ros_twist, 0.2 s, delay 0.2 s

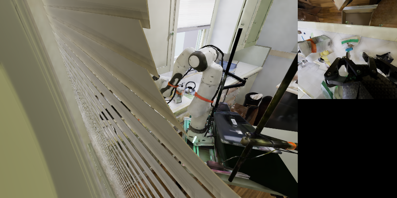R 331 -297 131, -11 -38 -92, 55 74 -38, 60. Camera 178 866 938, 20 -81 -56, -97 -24 0

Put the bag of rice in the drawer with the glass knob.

twist: {linear: {x: 0.016, y: -0.028, z: 0.012}, angular: {x: -0.01, y: -0.02, z: -0.05}}
gripper: {position: 0.060}
